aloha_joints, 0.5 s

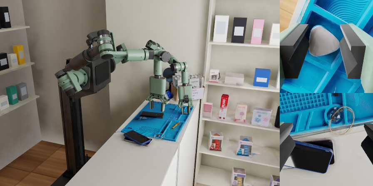R joints 31 63 -28 -63 127 85 -35, 532 -267 170, 1 -1 -100, 98 -20 1, 60. L joints -29 97 -140 39 35 75 15, 646 71 26, 9 -5 -99, -90 -44 -6, 29. Camera 937 -1676 804, -32 88 -34, 94 34 0
[-0.498, 1.694, -2.446, 0.681, 0.604, 1.314, 0.260, 0.39, 0.549, 1.094, -0.481, -1.102, 2.216, 1.483, -0.608, 0.80]

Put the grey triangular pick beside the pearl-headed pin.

[-0.496, 1.695, -2.447, 0.666, 0.604, 1.325, 0.265, 0.59, 0.549, 1.094, -0.481, -1.102, 2.216, 1.483, -0.608, 0.82]
